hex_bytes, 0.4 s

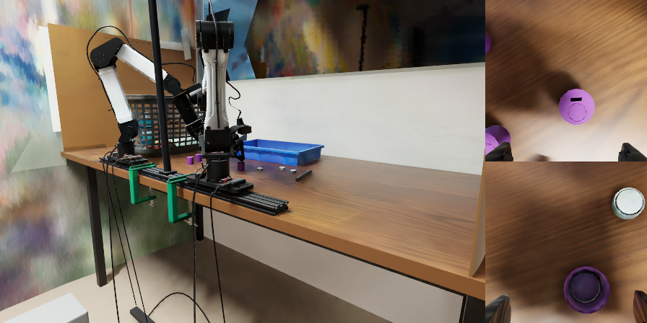R -21 188 1032, 48 81 34, 50 6 -87, 62. L -162 147 1149, 43 89 11, 25 0 -97, 52. Camera 242, 0 20 98, 100 0 0

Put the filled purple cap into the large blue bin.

7C28058807A07D87B35CD80080080080080080077B
